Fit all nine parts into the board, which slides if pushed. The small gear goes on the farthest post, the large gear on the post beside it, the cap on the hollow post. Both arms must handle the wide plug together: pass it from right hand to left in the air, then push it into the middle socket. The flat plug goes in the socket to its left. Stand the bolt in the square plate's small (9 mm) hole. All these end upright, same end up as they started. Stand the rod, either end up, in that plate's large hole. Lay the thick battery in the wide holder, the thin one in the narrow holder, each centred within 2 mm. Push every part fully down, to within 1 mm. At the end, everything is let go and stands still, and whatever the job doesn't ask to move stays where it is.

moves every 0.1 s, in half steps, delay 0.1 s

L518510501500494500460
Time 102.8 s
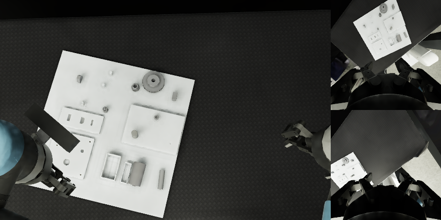C576 R567700275498600499576501436085 L443699271498600501576502435085

L537518504500488500460
L592546507500470498460
L644570511500454498490
L684600513498440498473
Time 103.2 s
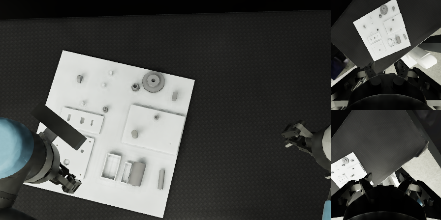C576 R567700275498600499576501436085 L446700272498600501578502438072

L711624515497432496488
L686638510498440498500
L655648505498450498500
L603652500498466498500
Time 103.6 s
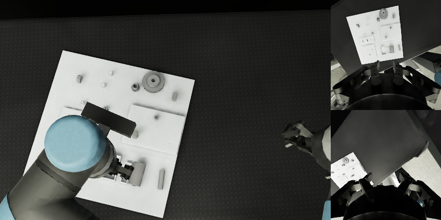C576 R567700275498600499576501436085 L470714274500600501592501462045

L560654496498480500500
L532656495498488500500
L514656496
L503656495
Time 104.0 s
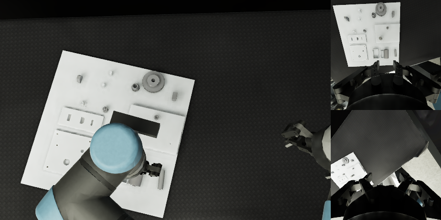C576 R567700275498600499576501436085 L480732275500600501596500472045

L499654494
L497646494
L497636494
L497610494
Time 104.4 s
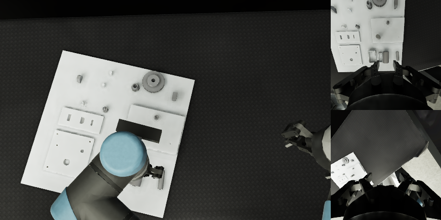C576 R567700275498600499576501436085 L481750275500600500596500473045

L497586492
L497558492
L497536492
L497520494
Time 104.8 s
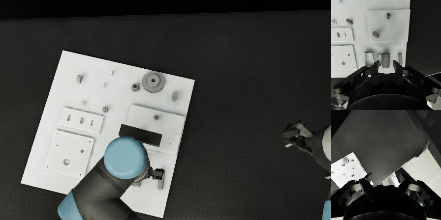C576 R567700275498600499576501436085 L481760275500600500596500473045

L497512494
L497508494
L497506496
L497504496
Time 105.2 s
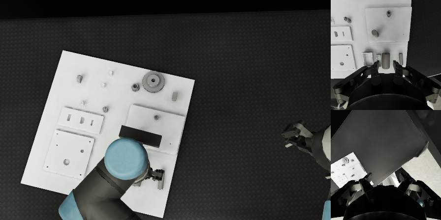C576 R567700275498600499576501436085 L481762275500600500596500473045

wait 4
L500500500
L500502500
L500504500
L500506500
L500506500
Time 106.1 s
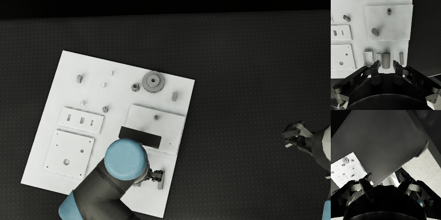C576 R567700275498600499576501436085 L480763274500600500596500473045

L500506500
L500506500
L500508500
L500508500
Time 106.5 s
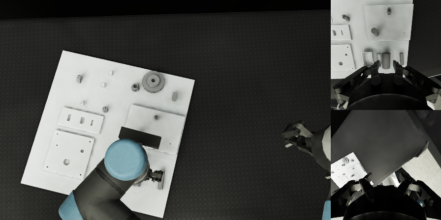C576 R567700275498600499576501436085 L480764274500600500596500473045

L500508500
L500508500
L500510500
L500508500
